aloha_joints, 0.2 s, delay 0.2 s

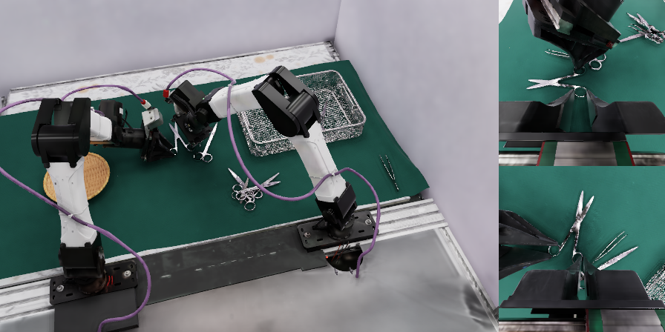R joints 42 121 82 -16 7 11, 378 12 18, 50 28 -82, 48 -88 0, 4. L joints -13 119 61 0 64 54, 365 78 19, 4 -93 -37, -100 -4 1, 28. Camera -510 49 1008, 60 -14 -78, -23 -97 0
[-0.229, 2.078, 1.065, 0.005, 1.115, 0.942, 0.31, 0.729, 2.117, 1.427, -0.287, 0.119, 0.191, 0.04]

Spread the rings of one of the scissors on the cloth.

[-0.198, 2.147, 1.218, -0.350, 1.172, 1.238, 0.00, 0.735, 2.117, 1.427, -0.296, 0.110, 0.183, 0.00]
